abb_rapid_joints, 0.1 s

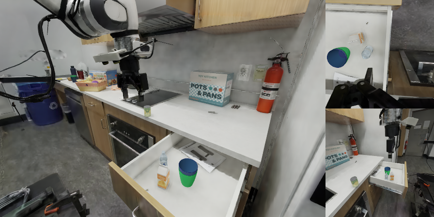R joints 0 -12 6 -130 -2 116 4, 471 37 191, -3 -6 -100, -4 100 -6, 88. Camera 164 -373 355, 71 60 -37, 64 -77 -1
MoveAbsJ [-0.4,-11.5,6.0,-129.7,-2.0,116.5,4.1], vmax, fine, tool0;
g_MoveTo 87.8;

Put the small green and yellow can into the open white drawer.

MoveAbsJ [0.7,-3.3,7.4,-123.0,-1.6,118.5,5.0], vmax, fine, tool0;
